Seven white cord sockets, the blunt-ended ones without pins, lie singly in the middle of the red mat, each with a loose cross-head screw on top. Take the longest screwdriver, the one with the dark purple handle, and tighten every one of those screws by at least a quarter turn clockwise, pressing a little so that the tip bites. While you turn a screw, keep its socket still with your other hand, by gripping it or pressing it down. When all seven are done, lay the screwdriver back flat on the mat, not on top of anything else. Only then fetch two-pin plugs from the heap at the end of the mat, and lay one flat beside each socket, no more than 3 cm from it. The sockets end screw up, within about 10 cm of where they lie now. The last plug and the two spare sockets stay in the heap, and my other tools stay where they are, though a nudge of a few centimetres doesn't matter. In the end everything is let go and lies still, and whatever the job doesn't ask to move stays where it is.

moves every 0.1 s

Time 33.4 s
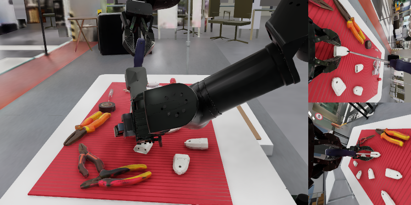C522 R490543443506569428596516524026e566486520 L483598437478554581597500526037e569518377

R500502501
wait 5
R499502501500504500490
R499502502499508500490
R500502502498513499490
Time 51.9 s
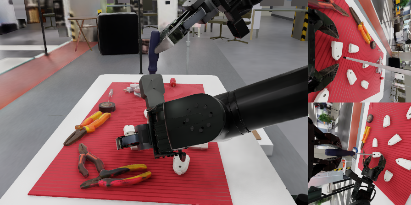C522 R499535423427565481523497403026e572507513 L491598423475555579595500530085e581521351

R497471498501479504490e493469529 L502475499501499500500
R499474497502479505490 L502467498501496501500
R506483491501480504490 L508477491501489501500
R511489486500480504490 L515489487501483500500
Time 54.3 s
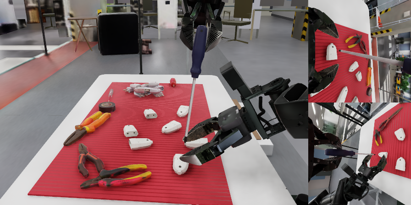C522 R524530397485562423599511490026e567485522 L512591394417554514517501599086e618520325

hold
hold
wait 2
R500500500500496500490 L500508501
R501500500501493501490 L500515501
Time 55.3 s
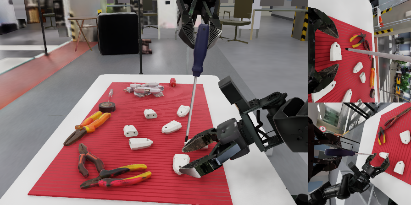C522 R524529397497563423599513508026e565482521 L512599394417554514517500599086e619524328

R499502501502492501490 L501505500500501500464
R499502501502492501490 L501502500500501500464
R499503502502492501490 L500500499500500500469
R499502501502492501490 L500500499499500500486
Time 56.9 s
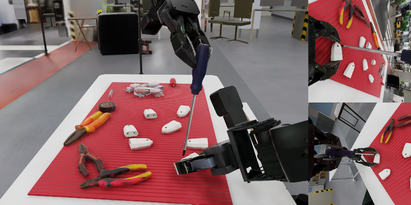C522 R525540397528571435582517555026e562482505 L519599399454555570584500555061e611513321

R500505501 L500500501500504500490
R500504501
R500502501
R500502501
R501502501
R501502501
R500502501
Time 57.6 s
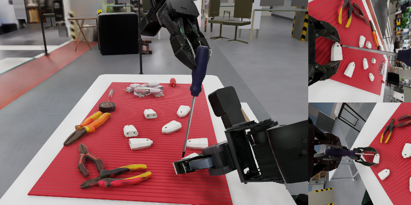C522 R525541397529571436582517555026e562482504 L519599399455554571585500553061e611513322

hold
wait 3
R500502501
R501504501
R501505501
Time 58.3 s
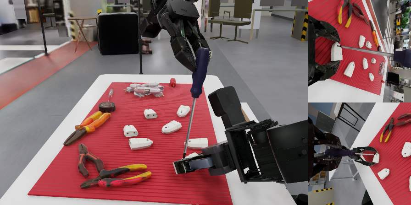C522 R525542397529571436582517555026e562483504 L519599399455554571585500553061e611513322

R500504501
R500502500
hold
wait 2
R499501500
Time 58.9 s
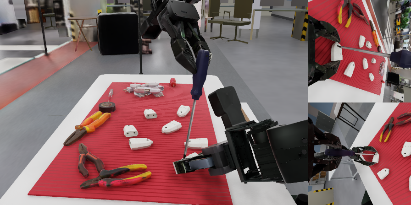C522 R525543397529571436582517555026e562483504 L519599399455554571585500553061e611513322

R498502500
R499503500
R501504500
R501503499
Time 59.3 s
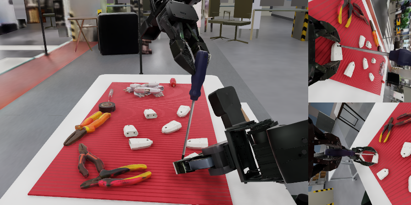C522 R525543398529571435582517555026e562484504 L519599399455554571585500553061e611513322

R501503500
R501502500
R501502500
R500502500
R500502500
R500502500
R500502501
R500502501
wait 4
R500500500
R501498499
R501496499
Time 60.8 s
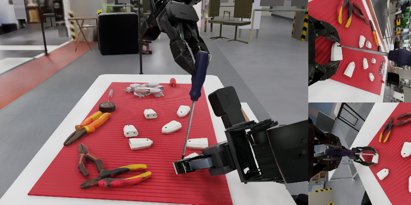C522 R525544397529571436582517555026e562484504 L519599399455554571585500553061e611513322

R500495499
R500492499
R501489499
R501490498
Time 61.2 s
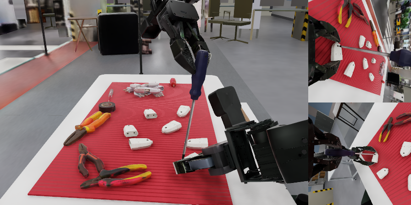C522 R525543398528572436582516555026e562483504 L519599399455554571585500553061e611513322

R500492498
R500493498
R500492497
R500492497
R500493498
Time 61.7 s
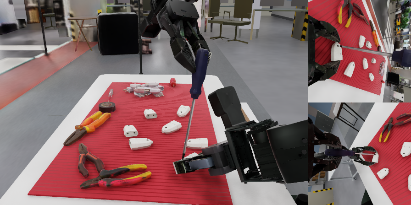C522 R525542397529572436582516555026e562483504 L519599399455554571585500553061e611513322

R500495498
R500496499
R500497499
hold
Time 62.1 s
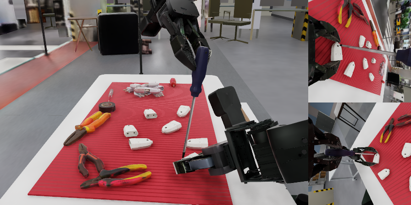C522 R525541397529571436582517555026e562482504 L519599399455554571585500553061e611513322

hold
hold
R501503501
R501506503
R500507503
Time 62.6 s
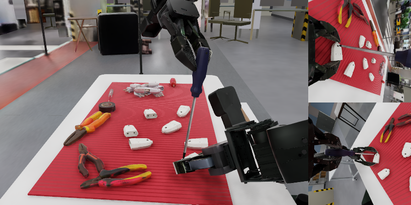C522 R525542398529571436582517555026e562483505 L519599399455554571585500553061e611513322

R500507502
R500504500
R499503501
R499502501
R499502501
R499502501
R499502500
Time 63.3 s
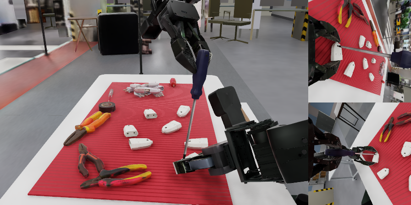C522 R525543398529571436582517555026e562483505 L519599399455554571585500553061e611513322

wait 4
R501501499
hold
R501502500
R501503500
R501503500
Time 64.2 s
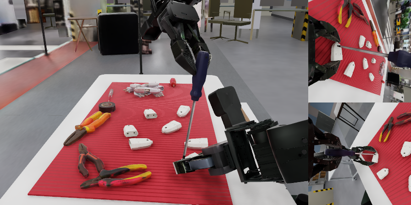C522 R525544398529571436582517555026e562484505 L519599399455554571585500553061e611513322

R501502501
hold
hold
R500502500500503499490
R500502500500507499490
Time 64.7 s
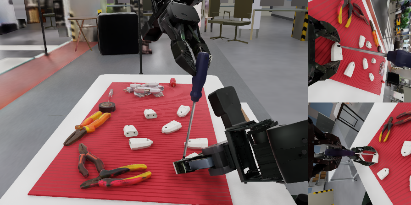C522 R525544397527571434583517552026e562484506 L519599399455554571585500553061e611513322

R500502501499513498490
R500503502498517498490
R500503502498518498490
R501503502499517498490
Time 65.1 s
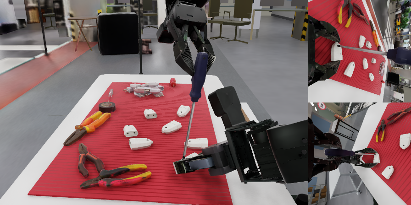C522 R525544397513568428593516533026e564484514 L519599399455555571585500553061e611513322

R502503502499517498490
R501503503498518498490
R501503503498518498490
R501503502499517497490
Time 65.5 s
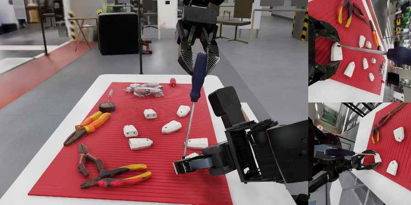C522 R524544397495565424599515506026e566487520 L519599399455555571585500553061e611513322

R501503502499517497490
R502503503498518498490
R502503502498518498490
R502502502498517497490
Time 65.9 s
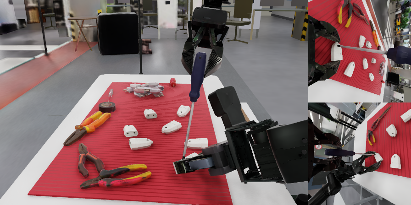C522 R524544397474563427596511475026e568494521 L519599399455555571585500553061e611513322

R502502502498517497490
R502503501498517497490e507526492
R502503500498517497490e508527489
R502503500498517497490
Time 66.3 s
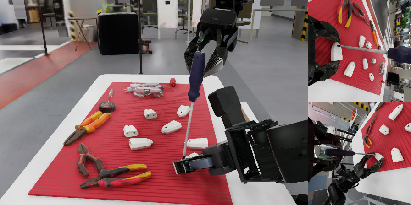C522 R523544397457562434587507450026e571503518 L519599399455555571585500553061e611513322

R503503500498517497490
R503503500498517497490
R503503499498517497490
R503503499498517497490
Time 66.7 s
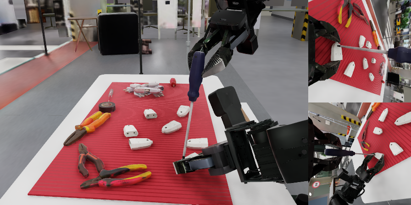C522 R523544398443561446570503429026e574512512 L519599399455555571585500553061e611513322

R503503499498517497490
R503503500498517497490
R502503499498517497490
R502503499498517497490e505510481
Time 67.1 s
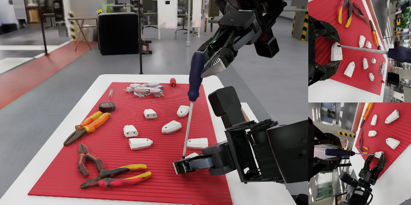C522 R523544398432562461549498413026e578519504 L519599399455555571585500553061e611513322

R502503499498517498490e504508481
R503503499498517498490
R502503499498517497490
R501503499498517497490
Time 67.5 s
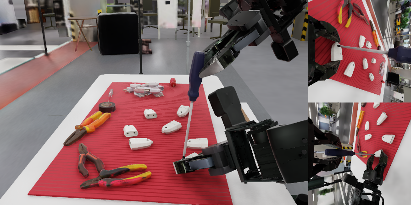C522 R523544398425563478524494403026e580522495 L519599399455554571585500553061e611513322

R502501499499510498490e498498488
R502500499e492491500
hold
hold
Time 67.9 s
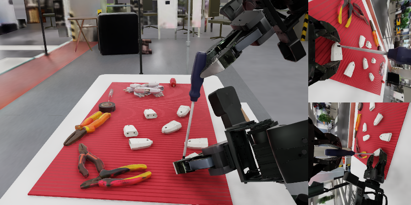C522 R523544398425564481519493402026e579521492 L519599399455554571585500553061e611513322

hold
R499500502
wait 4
R500498500
R499496500
R500492500
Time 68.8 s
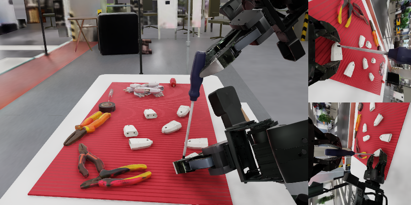C522 R523543398425564482518494402026e578520493 L519599399455554571585500553061e611513322

R500489500e490488503
R501484499500492500490e484479515
R502481500502484501490
R499481501502485501490 L500500500500500500526
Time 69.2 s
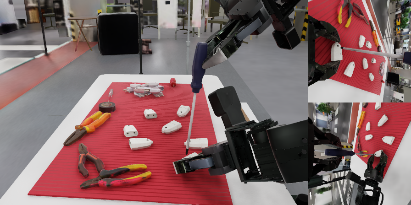C522 R524538399429565473532495405026e573513499 L519599399455554571585500553062e611513321

R499484499501488501490 L500500500500500500526
R498482498501485500490e485471519 L500494500500500500521
R499479497502480499490e483462523 L500487500500500500509
R496476501503479501490 L500476503500502501500
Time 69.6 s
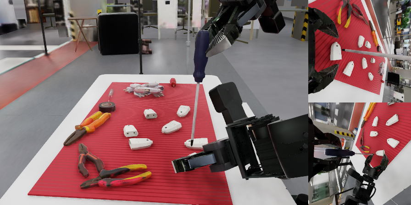C522 R525532397439567457556497417026e568502507 L520596399456555571585500553086e611511320

R496479501502480501490 L500470505500504501500
R495486509502481500490 L503477513501510501500
R496493516502481500490 L506489521501515501500
R495497522502482500490 L507498525500517500500
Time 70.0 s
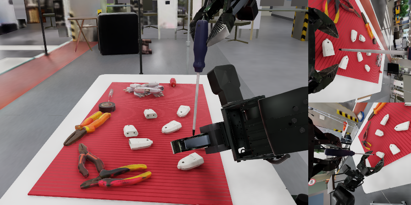C522 R525528402455569443578499438026e566491516 L522589405469555578593500538086e608509320

R497499522503481500490 L508500526500519500500
R497500522503481500490 L507500526500519501500
R497500522502481499490 L507501526501519501500
R497500523502481499490 L507501527501519500500
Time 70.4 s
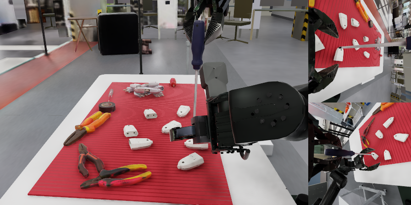C522 R524529410475571435593500464026e568484525 L527590415493555583600500509086e601514327

R498501523503482500490 L506501526500518500500
R499502518503485500490 L504499520500513501500
R500502513502489500490 L502500514500509501500
R500501507501495500490 L501501507500505500500
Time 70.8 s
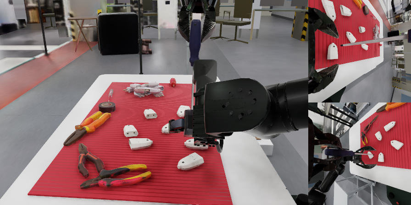C522 R524529417488574433599500483026e569479530 L529590422507555583600500491086e595518333

R500501502 L500500504
hold
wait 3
R501500499500495500490 L500508501
R501500499500491500490 L500516501
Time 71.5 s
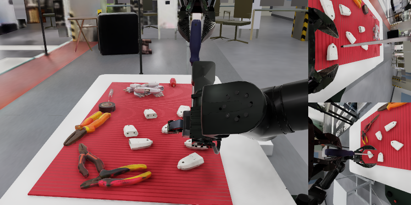C522 R524529417492573433599500488026e569478530 L529592423507555583600501491086e594519335

R499501500501491500490 L501519501
R500501500501490500490 L502519500
R500501500501490500490 L501514500
R499501501501491500490 L501510500
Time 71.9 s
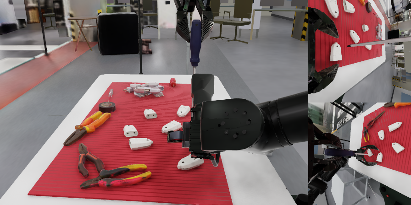C522 R525529417502574433600500503025e568476529 L529598423508555583600501491086e593522339

R500501500500491501490 L501505500500500500464
R500501500500490501490 L501502501500500500464
R500506501501490500490 L501501501500500500469
R499509501501491500490 L501501501500500500486
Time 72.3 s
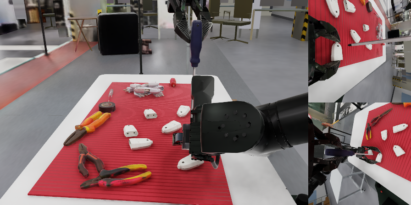C522 R525530417511574434598501518025e567475527 L529599423508555583600501491061e593522339

R500511500501491500490 L500500501500497500490
R500511500501490500490 L499500502500494500490
R500512500501490500490 L500500501500488499489
R499512501501491499490 L499500502501483499490
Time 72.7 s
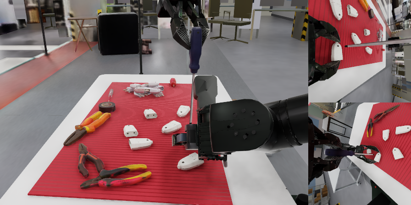C522 R525534418521575437594501533025e566476523 L527599424496555584600501505061e597521335

R500512500501491499490 L501500502501480500490
R500512500500491500490 L502501502500479500490
R501512500500491500490 L504501503500481499490
R500512501501491500490 L504500504500482499490
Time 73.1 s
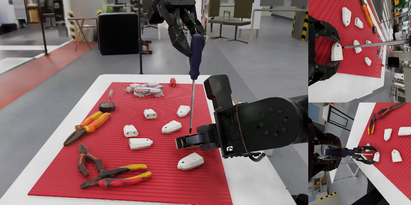C522 R525538418530575441589501546025e564478519 L525599424470554578594501535061e606520329

R500509500501493500490 L504500503500487499490
R499507499500496500490 L504500502500492499490e512504499
R500504499 L502500500500496499490e508504500
R501503500
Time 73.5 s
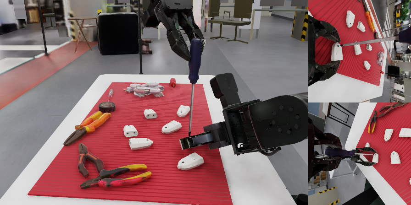C522 R525540418533575443586501551025e564479516 L526599425462555575589500545061e610521328

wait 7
R500502500
R500504500
R499505500
R499504500
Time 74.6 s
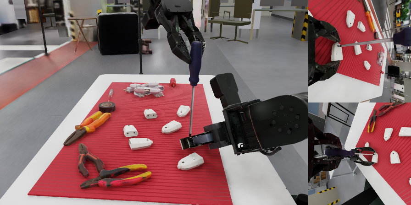C522 R525542418533575443586501551025e564480516 L526599425462555575589500545061e610521328

R499502500
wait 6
R500501500
R500503500
R500504500
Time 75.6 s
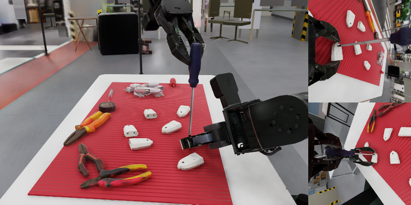C522 R525543418533575443586501551025e564481516 L526599425462555575589500545061e610521328

R501504500
R500503500
hold
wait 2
R500502500500504500490
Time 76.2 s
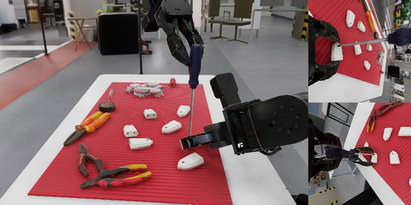C522 R525544417532575442587501550026e564481516 L526599425462555575589500545061e610521328

R500502500500508500490
R500503502501514499490
R500503502501517499490
R501503503501517500490
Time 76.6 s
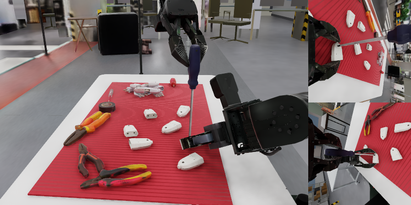C522 R524544417520575437595501531026e566480522 L526599425462555575589500545061e610521328

R501503503501518500490
R502503503501518500490
R502502503501518500490
R502502503501518499490
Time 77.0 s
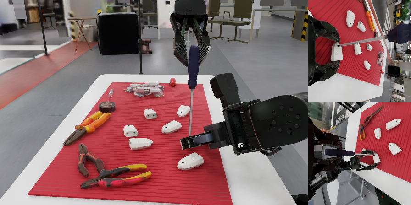C522 R524544417501575434600502503026e568481527 L526599425462555575589500545061e610521328

R501502503500517499490
R502503503500517499490
R502503502500518499490
R502502502501518499490
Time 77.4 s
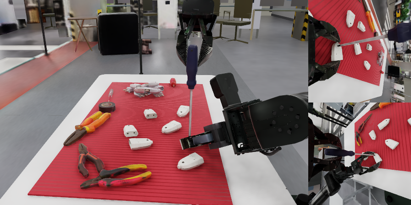C522 R523544417483575436597501476026e570486529 L526599425462555575589500545061e610521328

R502502503501517499490
R503503502500517499490e504524495
R503503501500518499490e505526494
R503503500500517499490
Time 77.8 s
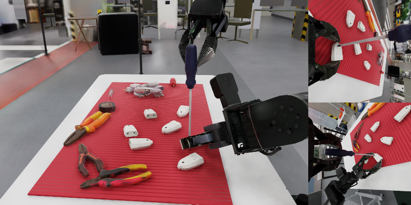C522 R522544418466575443587501450026e571494527 L526599425462555575589500545061e610521328

R503503501500517499490
R503503501500517499490
R503503500500517499490
R503503500500517499490
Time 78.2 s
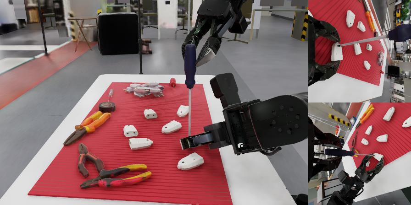C522 R522544419452575454570501429026e572501524 L526599425462555575589500545061e610521328

R504503500500517499490
R504503499500517499490
R504503499501517499490
R504503499500516499490
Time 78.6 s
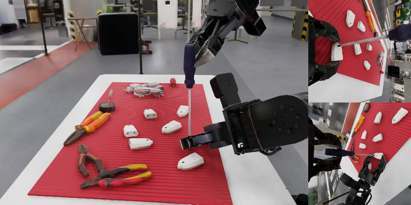C522 R522544419442575469548501412026e573507518 L526599425462555575589500545061e610521328

R504503499500516500490
R504503499500517500490
R504503499500517499490
R504503499500517499490
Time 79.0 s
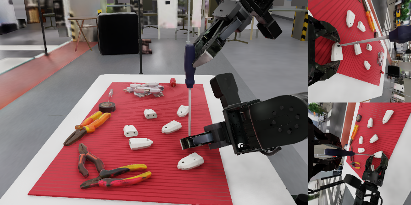C522 R522544420436575483526501404026e574513511 L526599425462555575589500545061e610521328

R504503499500517499490e496500481
R504501498500509499490e492490492
R503500499
hold
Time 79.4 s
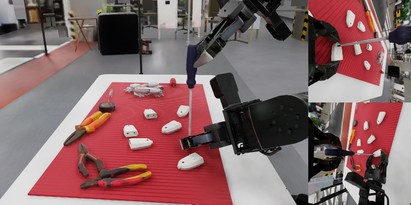C522 R523544419435575493511501401025e573512506 L526599425462555575589500545061e610521328

hold
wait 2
R499498500
R499496500
R498493500
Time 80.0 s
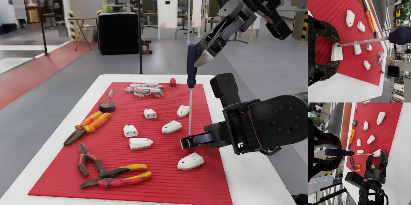C522 R523543419435576493512501401025e572510507 L526599425462555575589500545061e610521328

R498489500e489479504
R498484500e486472505
R497479501
R499482500 L499501500500500500526
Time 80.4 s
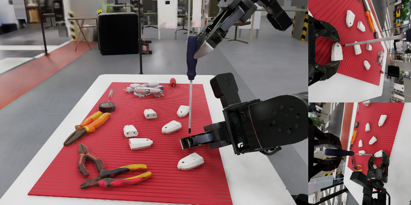C522 R523538420435576494511501401025e569504508 L527599425462555575589500545061e610521328

R499485498e491479502 L499500500500500500526
R500483497e490473502 L500494500500500500521
R499479501 L500488500500500500509
R499480503499501501490 L496477502500499501500
